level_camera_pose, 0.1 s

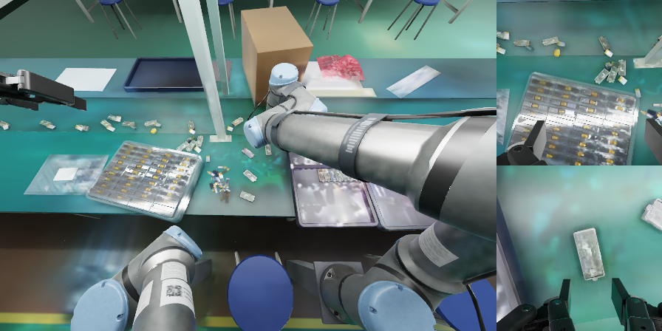R 98 592 430, 0 100 0, -98 0 19, 39. L -372 232 251, -2 88 48, 100 2 1, 88. Camera 640, 0 89 45, 100 0 0
R525648358500600500402500519039 L407558313498588548600502501088

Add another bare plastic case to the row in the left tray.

R523649358500600500401500512039
